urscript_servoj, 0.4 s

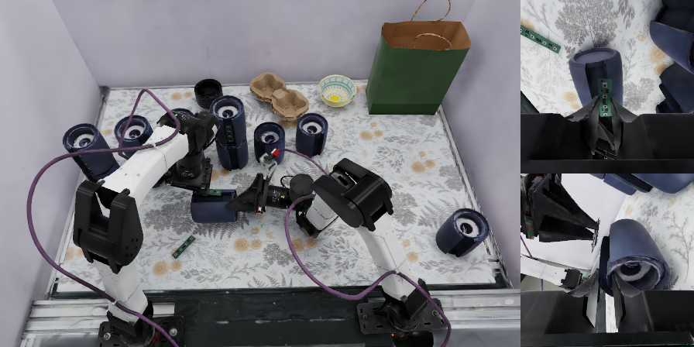R joints 37 131 48 88 -40 70, 291 82 83, 22 97 5, 40 -4 -92, 18. L joints -26 107 92 -77 -11 -106, 318 150 120, 7 19 -98, 98 -17 4, 16. Camera -178 11 952, 54 -1 -84, -6 -100 -3
servoj([0.6469, 2.2917, 0.8351, 1.5373, -0.7041, 1.2231]) # right
rq_move(206) # right
servoj([-0.4566, 1.8706, 1.6140, -1.3397, -0.2005, -1.8544]) # left
rq_move(210) # left

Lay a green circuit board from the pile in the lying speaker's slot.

servoj([0.6439, 2.2941, 0.8331, 1.5610, -0.7115, 1.2255]) # right
rq_move(255) # right
servoj([-0.4419, 1.8869, 1.6288, -1.3662, -0.1688, -1.8752]) # left
rq_move(255) # left
